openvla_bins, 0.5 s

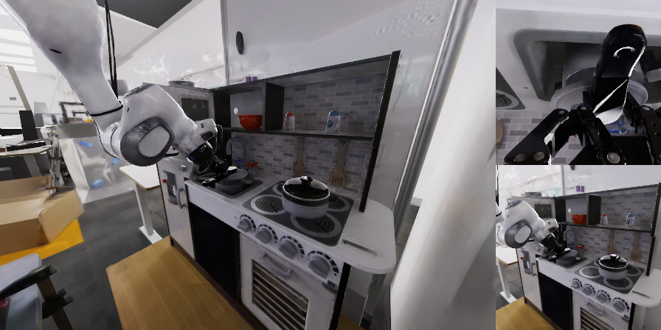R -96 29 583, 40 55 73, -81 -17 56, 40. Camera 324, -1 -96 -29

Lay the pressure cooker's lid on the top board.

107 59 83 126 136 139 2
